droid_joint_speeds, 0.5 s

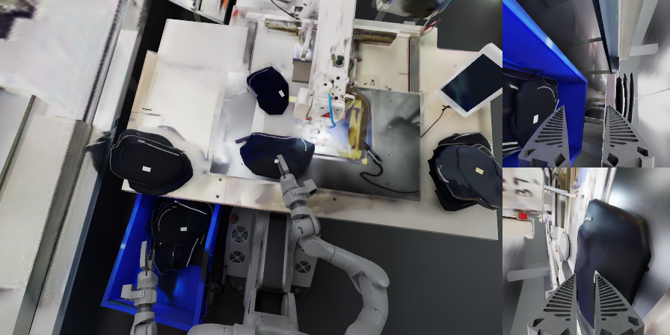R joints -46 -34 -63 -124 121 49 -52, 641 46 507, 82 34 -45, -42 -17 -89, 36. L joints 154 -8 -54 -122 -128 32 0, 190 572 393, 88 29 -38, 36 12 93, 84. Camera 289 110 1719, 24 5 -97, 15 -99 -1

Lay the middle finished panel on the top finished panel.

[-0.01, -0.02, -0.06, 0.05, 0.07, 0.02, 0.14, 0.69, 0.00, 0.00, 0.00, 0.00, 0.00, 0.00, 0.00, 0.29]
